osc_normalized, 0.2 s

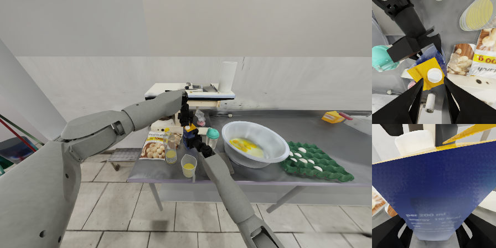R 752 29 99, 87 45 -20, 46 -89 0, 66. L 750 49 216, 8 -15 -99, 1 99 -15, 43. Base. Camera 154 60 644, 82 0 -57, 0 -100 0

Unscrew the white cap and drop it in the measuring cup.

[0.000, 0.000, 0.000, 0.000, 0.001, 0.006, 0.44, -0.013, -0.004, -0.078, 0.005, 0.014, -0.006, 0.06, 0.000, 0.000, 0.000]
